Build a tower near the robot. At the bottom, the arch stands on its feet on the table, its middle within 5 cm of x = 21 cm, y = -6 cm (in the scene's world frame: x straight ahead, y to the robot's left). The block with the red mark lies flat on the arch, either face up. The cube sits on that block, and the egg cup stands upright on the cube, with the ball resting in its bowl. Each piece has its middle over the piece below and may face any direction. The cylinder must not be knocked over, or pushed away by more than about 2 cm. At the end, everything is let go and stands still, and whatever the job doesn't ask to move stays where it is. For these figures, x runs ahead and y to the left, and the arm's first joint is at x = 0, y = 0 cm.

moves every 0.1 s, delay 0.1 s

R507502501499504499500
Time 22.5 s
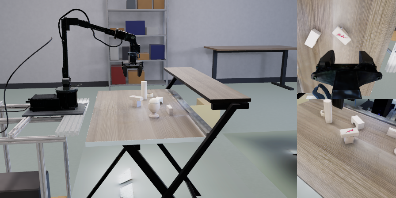C514 R482553591497600504402498479056

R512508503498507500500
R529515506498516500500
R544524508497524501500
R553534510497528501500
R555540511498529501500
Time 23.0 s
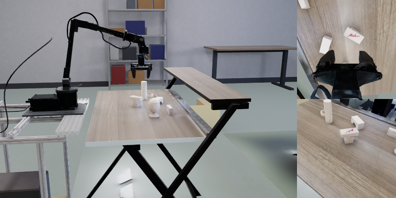C514 R495557593500600503400500510056

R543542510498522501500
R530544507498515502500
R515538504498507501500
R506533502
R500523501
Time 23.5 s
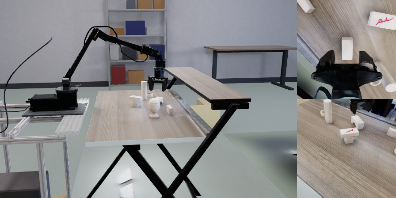C514 R512572596501600502408501540056

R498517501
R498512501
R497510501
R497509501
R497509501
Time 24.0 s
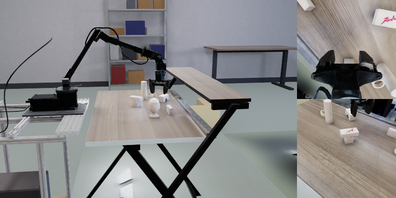C514 R513575596503600502408502540056

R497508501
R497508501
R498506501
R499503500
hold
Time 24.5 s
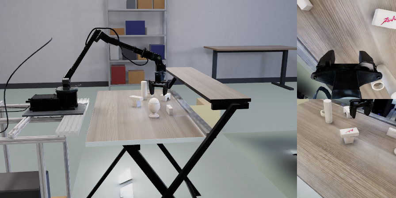C514 R512577597502600501408501539056

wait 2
R502499505501501500500
R504497509502501499500
R508493523505502498500
R512489534509503496500
R515490542511503495500
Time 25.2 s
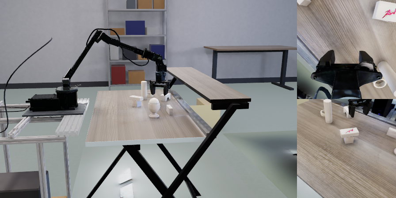C514 R514576601504600504409502542056

R515494545511503495500
R512500536509502497500
R508503526507501498500
R505507514504501498500
R502509506
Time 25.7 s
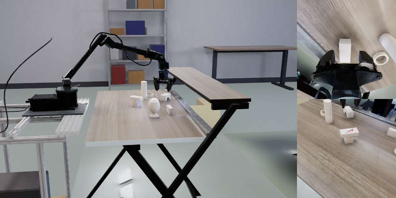C514 R519576617510598516411501545056

R500507504
R500505503
R500502503
R500500503
R499499503
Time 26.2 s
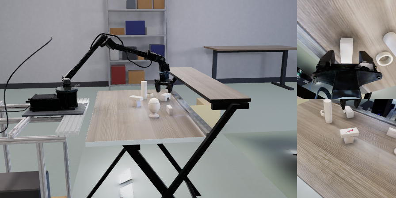C514 R520578617512598517411503546056

R499499503
R500499504
R500499503
R500499502
hold
hold
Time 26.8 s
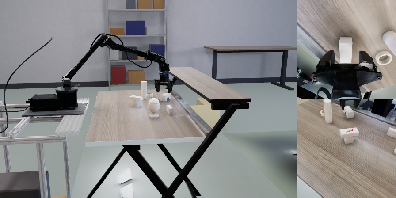C514 R520578618511598518411502546056

hold
R500503499
R500508497
R501512496
R500516494
R499515495
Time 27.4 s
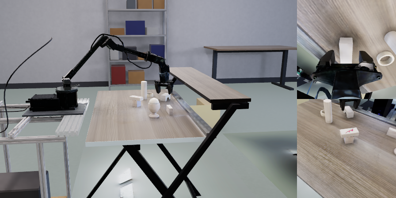C514 R520580618512598519411502546056

R499512497
R500508496
R500505497
R500503497500500501460
R500503497500500501460
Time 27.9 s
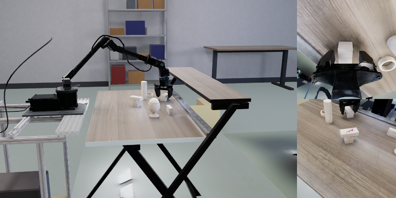C514 R520584618511598519411502546050

R500502497500500501460
R500502497500500500472
R500502497499500500471
R500501497499500500471
R500501498
hold
R500501498
hold
R500498499
R500495499
R499487498
R498479497500499500490
R489471490498492501490
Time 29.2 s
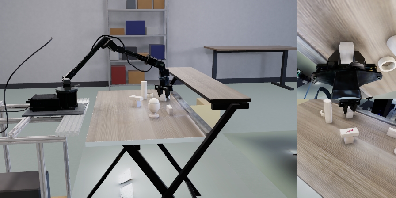C514 R520584618511598519411501546029

R482463483496486501490
R471460472495479501490
R462460463494473501490
R454466456494470500490
R453470453495468499490
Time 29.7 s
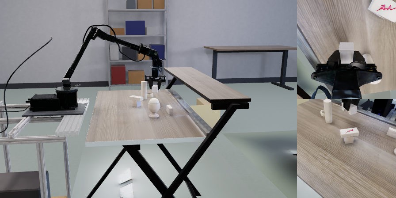C514 R506570605501599513401500510029

R451479452497468498490
R451485453500468498490
R451495452502468500490
R453501452504469500490
R456510456505473502490
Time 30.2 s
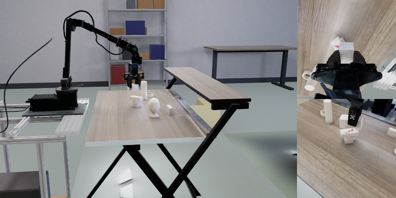C514 R481565581493599510414499448029

R460516462505476503490
R472522473504484502490
R481526480503490502490
R491523490501494501490
R496521496
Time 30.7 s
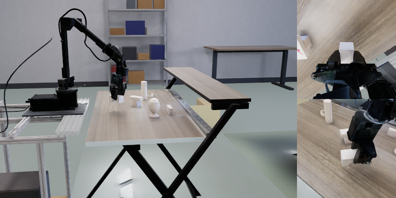C514 R466575566486598512437501422029

R500514500
R500509501
R501504500
hold
hold
